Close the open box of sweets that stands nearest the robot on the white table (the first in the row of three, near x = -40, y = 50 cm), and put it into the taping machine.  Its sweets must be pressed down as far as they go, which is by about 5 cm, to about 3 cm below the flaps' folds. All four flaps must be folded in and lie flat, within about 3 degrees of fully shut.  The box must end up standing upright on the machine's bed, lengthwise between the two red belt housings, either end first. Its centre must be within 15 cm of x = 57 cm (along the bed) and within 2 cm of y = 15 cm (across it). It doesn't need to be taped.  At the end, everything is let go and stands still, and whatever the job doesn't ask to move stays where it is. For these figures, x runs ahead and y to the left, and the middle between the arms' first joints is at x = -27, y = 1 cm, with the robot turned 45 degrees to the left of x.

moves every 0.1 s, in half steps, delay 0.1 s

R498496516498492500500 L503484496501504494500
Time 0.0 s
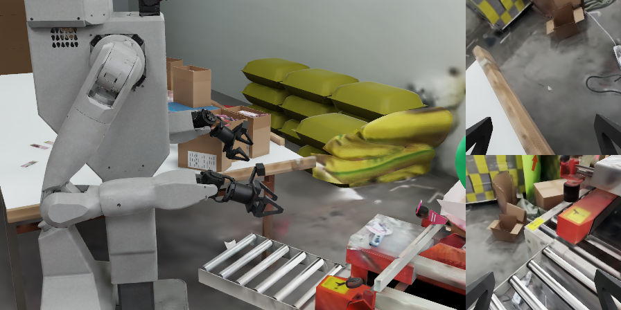C521 R536681634593535511511501401089e378673620 L518684757578561511480542411089e370676743

R499498524494488499500 L501470496501506490500
R496494542492480497500 L503450492502510484489
R496490546490476497500 L506432489503514480489e494498485
R499494524494484497500 L501458494502508488495e497500477
R501496520494486497493 L499460496502506488492
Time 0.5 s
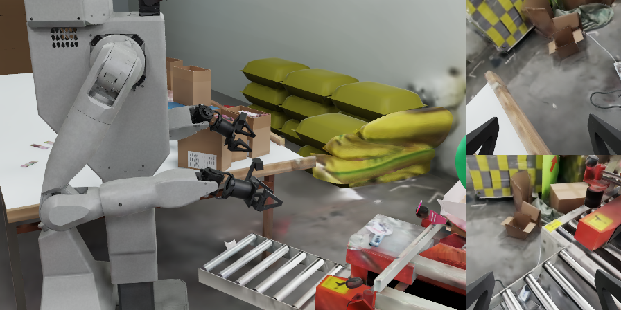C521 R534680645591534524527497404089e379673614 L520671756587549506479547414078e370676742

R499494534492482497493 L502444486502512484491
R500492530492484497500 L499452490502512486495
R500490528492484497500 L492446497502512484491e489496507
R501490536492480497500 L488438498502514482491e487494508
R500494530494484497500 L488452498502510488495
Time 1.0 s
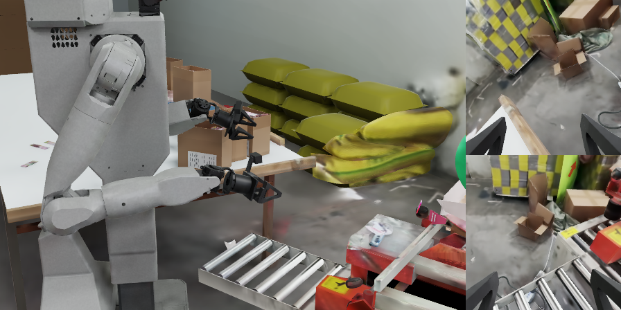C521 R533677655587534536541492409082e382673607 L521658754593536497478551417060e368675742

R502492529493484495494 L480456501499512490490
R499492540493478495494 L468448510500514488490
R500494532494484497500 L472466510501508492495
R507490523492486497500 L469482506500506498495
R503490539490480497500 L462486511498508500495
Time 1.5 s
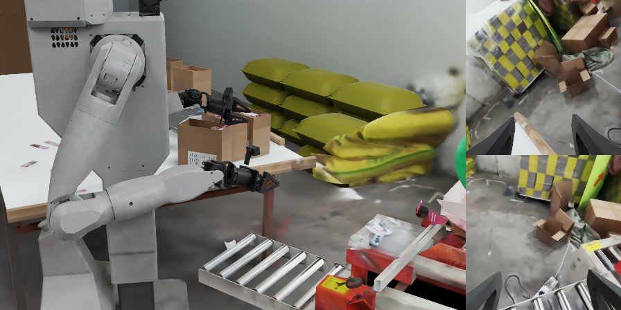C521 R532675664582533547553487416076e388674599 L516647755596527489476552418048e363673744

R499486552491474495494 L454492524497506504494
R501484549491474495494 L451498522497504506500
R504486545491476495494 L453502520497504506495
R503488549491476495500 L453504520499504508500
R503488549491476495495 L452508524499502508500
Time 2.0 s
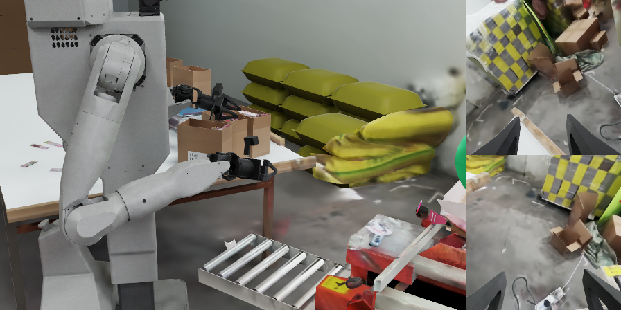C521 R530670680570533564571480433067e400675593 L505645762595529486473549417039e355669745

R503488549491474495500 L451508520497502508500
R506486545491474495495 L451510522497502510495
R506488545489476494500 L453510522497502510495
R506488547491476495495 L453508522497502508495
R503490549493476495500 L453508520497502508500e471482474
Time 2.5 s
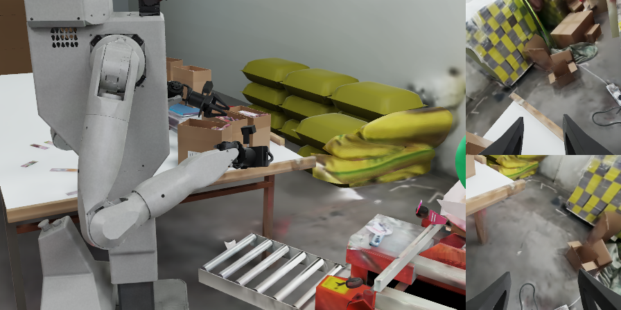C521 R527665697552536578585473455057e417676590 L493646769593534484469546417032e346663744

R506490545491476495495 L453510522497502508495e476486467
R504488547490476497500 L455508522495500507500
R504486547492476497494 L455506522497500508500
R506486547494476497500 L453510522497502510500
R504490547494476497494 L453508520497502510495e493494465
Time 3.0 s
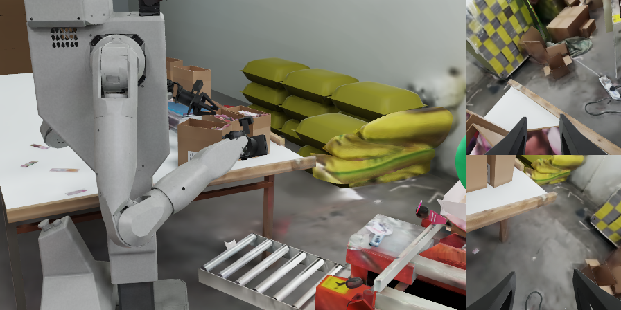C521 R524662711532540586593470479048e434675591 L482648776590539482465541416027e341660738

R503490549492476497500 L455508522497502508495e500502458
R503488549494476497494 L458506525495498505495
R503486549494476497500 L457506522495500507500
R503486551496476497494 L452510526497502510500e493494481
R499486554496476499500 L452512526497502510500e499500476
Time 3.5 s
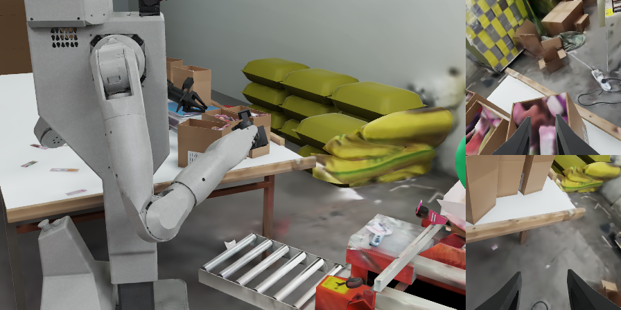C521 R520660723514544589595469501039e449674596 L472648781588544480462537415021e338658733

R499488552496476499493 L458508527497500506495
R499488552496476501495 L458506525497500506495
R499488552496476501493 L454510524497500510495e498498488
R499486554496476501500 L452512526497502510500e504504484
R495486554498476502493 L458506525495500505500
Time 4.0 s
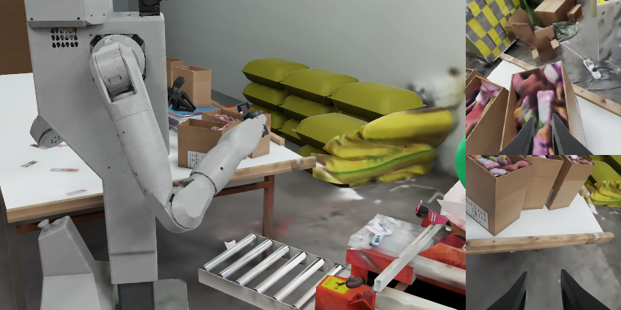C521 R516658737492548587593472524027e464671606 L461650788585548479460534415014e337657730

R497486554498476502500 L458506527495500505500
R494488556496474501494 L454508526497502508495
R494488556496474501500 L452510526497502510495e507506495
R496484556498476502493 L452508526497502510500e515512494
R496484556498476502495 L462502527495498505500
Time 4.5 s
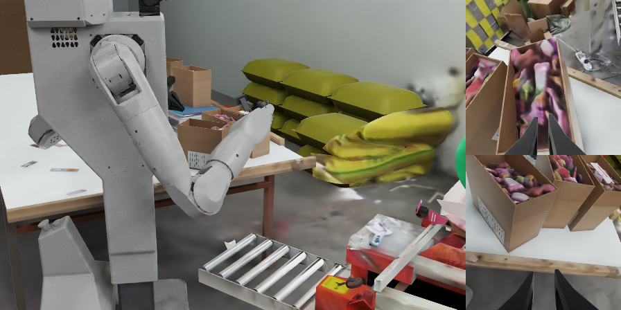C521 R511656751470550581585475547015e476667619 L450650795583552478458529414009e336656729

R494488556497476504494 L460506525495500505500
R495488554497478504500 L456508524497502508500
R501490534498486502500 L469508518499502508500
R502492529498488500500 L476504511497502506500e499500506
R502496527498488502500 L476500511e501502504
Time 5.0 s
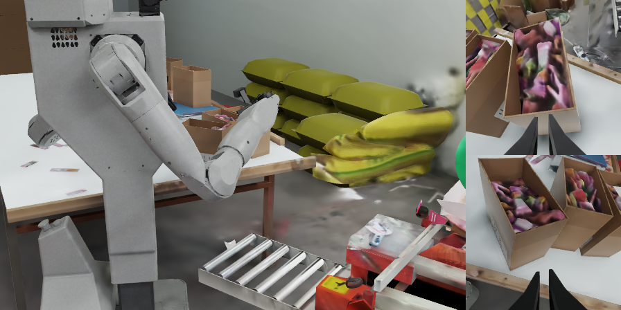C521 R507653763454551572574478563008e485661633 L441652799580555475456524413009e336656730

R505500525498490502500 L480500515497500504500
R503494525500490502500 L483502510
R504496513 L487502506
R507498511500496500492 L487502506499500504491
R507500509498496500492 L485502506499502504491
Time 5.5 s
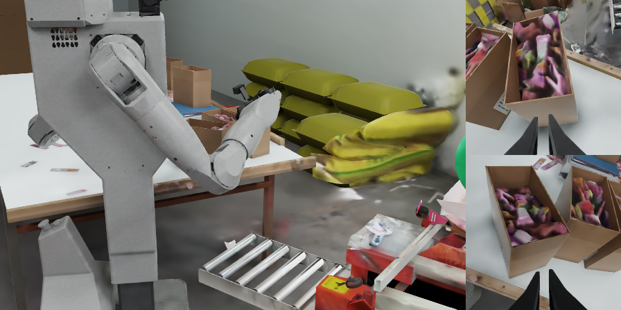C521 R505652768448551569570479569000e487659639 L439653801580555475457523413000e336656730

R507502511498496502500 L483500508
R507498511500496502500 L483500510
R502498512500494502500 L485500508497502504500
R503500508 L487502506
R510500503 L494500503
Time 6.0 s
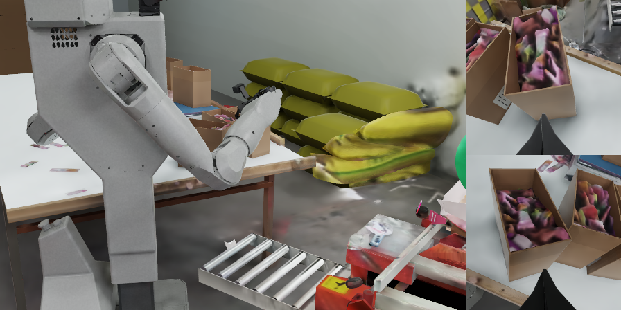C521 R504652771444552565566481572000e489657642 L435653803579556474456522413000e335655731

R510502499e509492495
R512504498
R513504496
R515502496
R515504496
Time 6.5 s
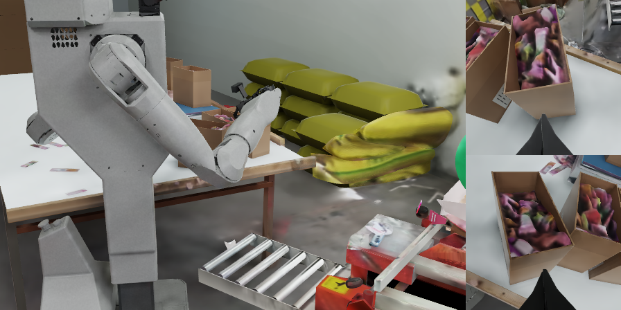C521 R503652771443552564565481573000e490656643 L435653803578557474455522413000e334654732

R510504497
R506502499
hold
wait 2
R499518504 L504520501
R497536510 L510538501
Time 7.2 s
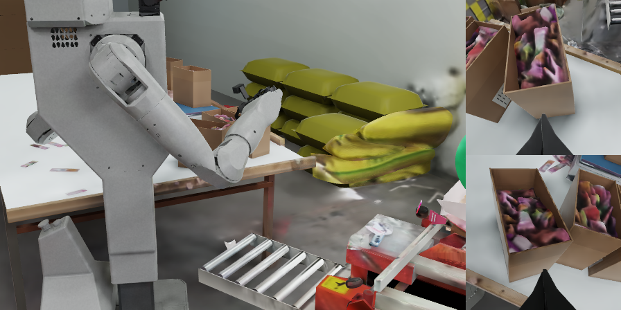C521 R505653771444552565566480572000e489657643 L435653803578557474455522413000e335655732

R492554513 L516554502
R488562513 L518556504
R482568514 L518558504
R484564516 L516560504
R488562516 L518560502
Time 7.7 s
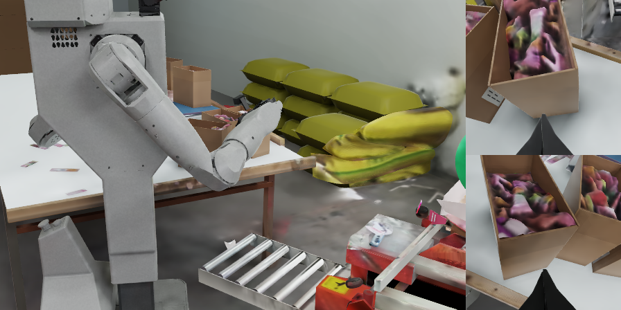C521 R505667774445552565567480572000e486659644 L439667804577557473454521414000e337657730

R488560516 L518560502
R486560516 L518558502
R484562516 L518558502
R481560518e491504509 L522558501
R477558519e492504511 L527556498
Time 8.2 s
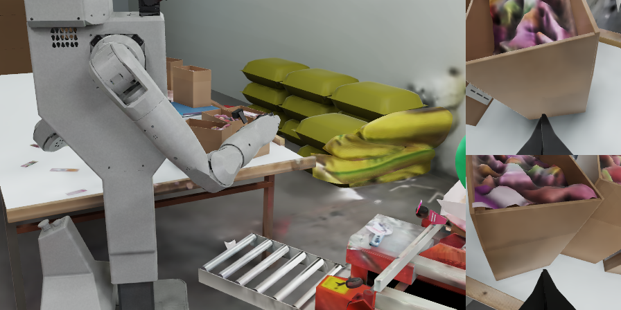C521 R503682778445552566567480572000e483661646 L443682804577558473455521413000e342660728

R463538519 L538534489
R448518523502496500500 L547516482
R447502519502494500500 L538500485501500494500
R453494516502492502500 L530488488501502492500
R454494512503490505500 L524486485501504492500e499500504
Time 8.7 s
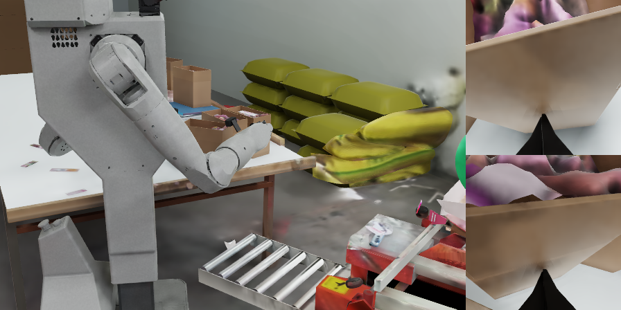C521 R497688781445552565567480572000e481662647 L449687802578557474455521413000e345663727

R444490515503488505500 L531484482501504492500e499500508
R442486514505488505500e499500508 L531482480499504490500
R437484518505488505500e499498508 L535478479499506490500
R438464512505486505500 L534460472499506490500
R438442508507486505500 L535442468500506488500
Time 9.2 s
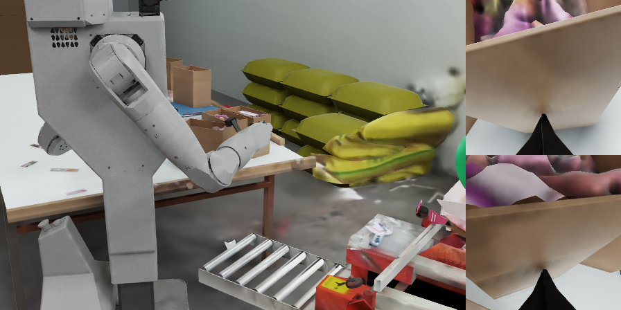C521 R497687781446553565566480572000e482662646 L449687802577558475455522413000e344662727

R437424500507486505500 L534422460500506488500
R438412496507486507500 L532412456500506486500
R438420496507484509500 L530418456498508486500
R436432497507484509500 L528430457498508488500
R437454506505486507500 L527450465497506490500
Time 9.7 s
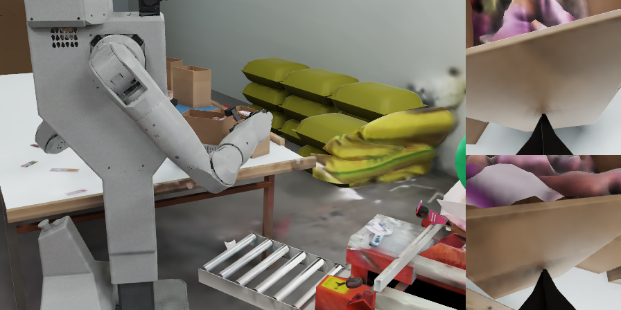C521 R497675778446553566566478572000e484660643 L450675798577558475455523414000e343661727

R436470510505486507500 L528464472498506488500
R436478512505486509500 L530472474498506488500
R436478512507486509500 L530474476498506488500
R436478512505486509500 L530474476498506488500
R436478512505486509500e497500510 L530474476498506488500
R436478512507486507500 L530474476498506488500
R438478512507484507500 L530474476498506488500
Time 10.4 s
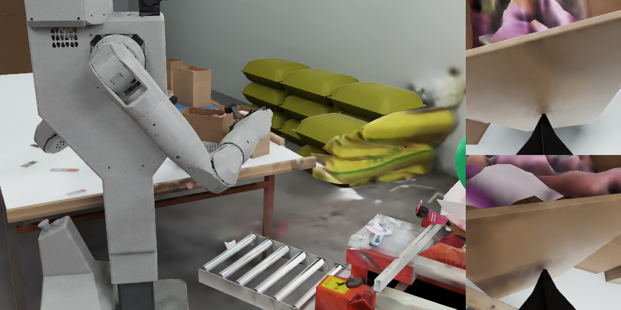C521 R497673777446553566567478571000e485660642 L449674798577558475455523414000e342661727

R436478512505484507500 L530472476498506488500
R436480512505486509500 L530472476498506488500
R436480512505486509500 L530474476498506488500
R436480512505486509500 L530474476498506488500
R442478498505486509500 L542470459498510486500
R448476483507486509500 L554468443498514486500
R463476463507488509500 L569466425500518484500
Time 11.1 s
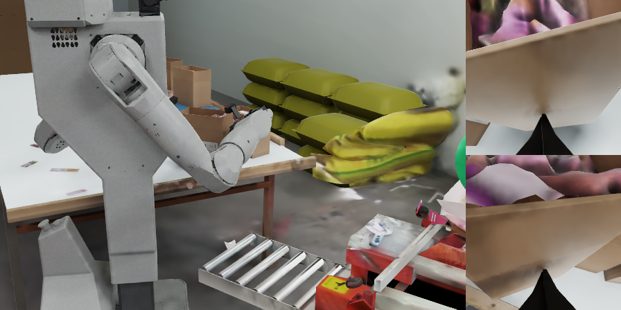C521 R499673775447553566567478571000e486660639 L451674796577558474454523414000e343661726

R472478454507490509500 L576464417500518482500
R472482450507492511500 L578462416500518482500
R458484470507488511500 L563462438500514484500
R456488470505488511500 L561462440500514484500e509506511
R461486462505488509500 L566464432500514484500e506506515
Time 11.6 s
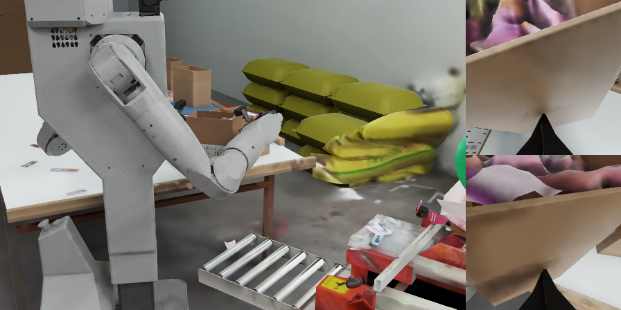C521 R509672761451552570571477566000e487660627 L462674782575558467445525420000e345663726

R472484452505490509500 L574462419500516484500
R458486470505488511500 L557460435498514484500
R457488474507488509500 L558460441500512484500
R462488467507488509500 L563462436500514484500
R474488452507490511500 L573460421498516482500e519514523
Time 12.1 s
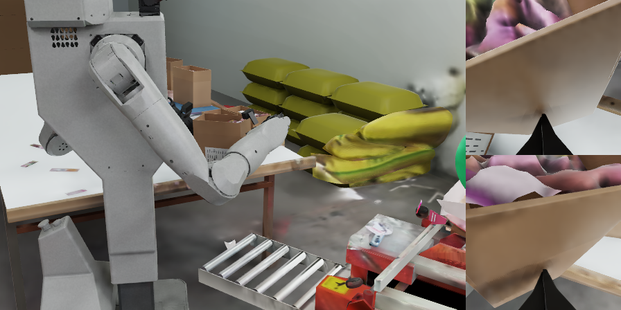C521 R517671750454551573574476563000e487660619 L469674772572558461439527426000e346663728

R462490471505488511500 L561456440498512482500e513510522
R457492474505488509500 L556458445500510484500
R462490471505488509500 L561464440500510484500
R474490456505490509500 L571462423498514482500
R461490475505486509500e482510485 L558456441498510484500e523516523
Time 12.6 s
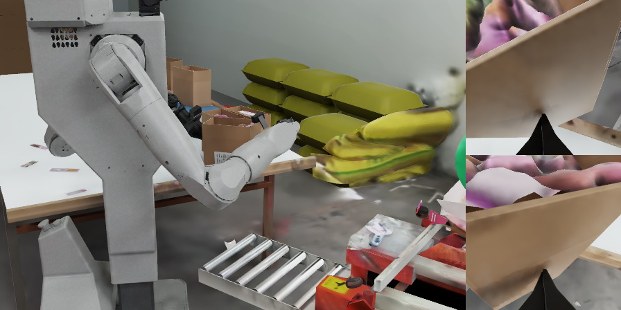C521 R527671737459551576578477558000e486659609 L479674759569556455432529432000e349666732

R459492476505486509500e482512487 L555456449500510484500e524516530
R463496473507488511500 L560462444500510484500
R473496458505490511500 L570464429498512484500
R463494475505488511500 L558460445496508483500
R461498479505486509500 L557462451498508484500
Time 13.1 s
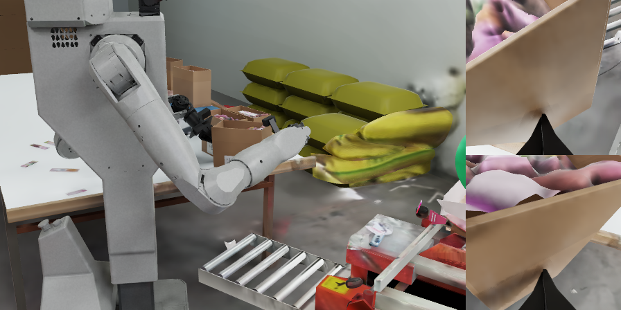C521 R536670724463550578581476553000e485657600 L489672747566556449427531440000e356670736

R463498473505486509500 L560466446500510484500
R475498458505488511500 L570466431498512484500
R461498477505486511500 L555462449498506484500
R458502480505488511500 L553464451498506484500e540518516
R463506473505490511500 L556470443498508486500e544518520
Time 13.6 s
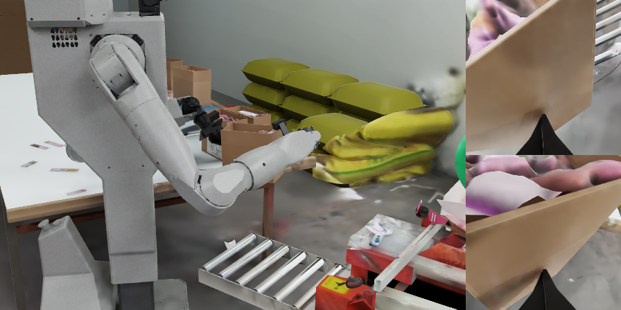C521 R543670712467550580584476549000e484655593 L497673735561556444422533447000e364674739

R471506458505490511500 L566470430498512484500
R461506479505488511500 L557464455498506484500
R456506484505486511500 L550466460498504484500
R454510482505486509500 L549472454498504486500
R458512470505488511500 L552474442498508486500
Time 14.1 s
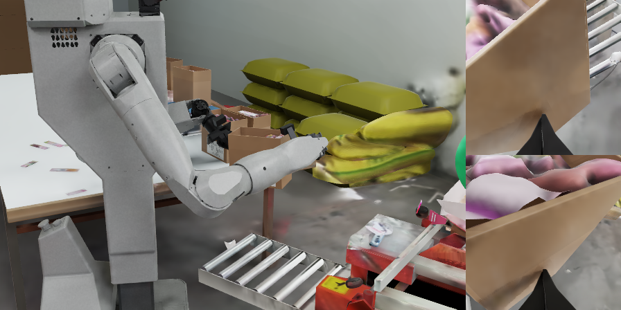C521 R549671701471549582586476545000e482654587 L503674725557556440418535455000e370676742

R458512468505490511500 L554472443498508484500
R456516470505490511500e472512484 L552474444498508484500
R455518472505490511500e470514484 L550476444498508484500
R451522473505490511500 L548476444498508484500
R451522471505490511500 L548476444498508484500
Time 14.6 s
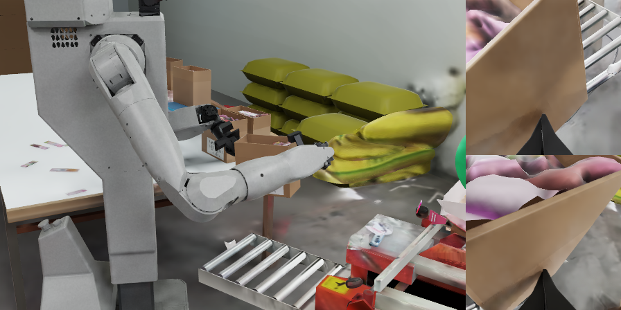C521 R555673685477549584589476538000e477653579 L510676710550556434414537466000e379679742

R451522471505490509500 L548474442496508483500
R449524473507490509500 L546476442496508483500
R447526475507490511500 L544478441496508483500
R447528475505492511500 L544478441496506483500
R445528474505492511500 L544478441494506483500
